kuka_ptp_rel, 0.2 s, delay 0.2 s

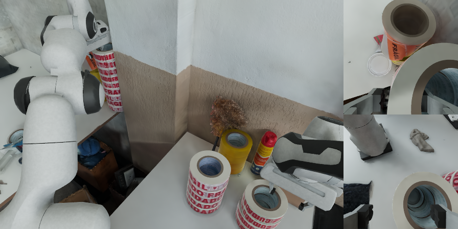R joints 10 -21 -6 -160 6 123 -113, 306 -266 219, -27 10 -96, 37 93 0, 77. L joints 18 46 8 -50 -8 112 15, 754 616 383, 26 9 -96, 80 -57 17, 41. Camera -126 -6 873, 73 19 -66, 26 -97 0

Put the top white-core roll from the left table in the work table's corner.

R: GRIP(78.0)
L: PTP_REL {A1 0.02, A2 0.10, A3 0.00, A4 0.23, A5 -0.19, A6 -0.21, A7 0.05}
L: GRIP(0.0)
